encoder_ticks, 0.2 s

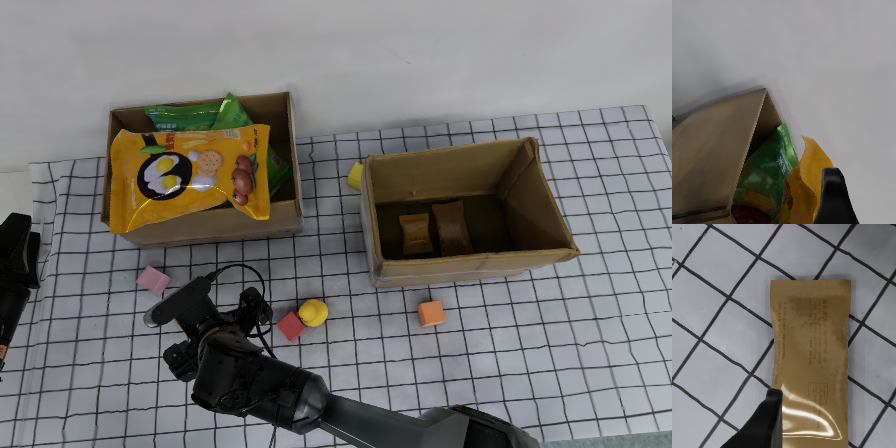R joints 69 138 -127 -16 60 36, 274 212 98, 35 27 -90, 58 -81 -2, 99. L joints 43 83 -38 63 -53 -114, 378 419 256, 99 -8 -13, 9 -36 93, 42. Camera 176 45 759, 35 -3 -93, -6 -100 1
2836,3621,603,1867,2730,2463,99,2536,2994,1620,2766,1441,754,42

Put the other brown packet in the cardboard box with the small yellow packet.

2851,3684,531,1856,2747,2472,100,2536,2994,1620,2766,1441,754,42
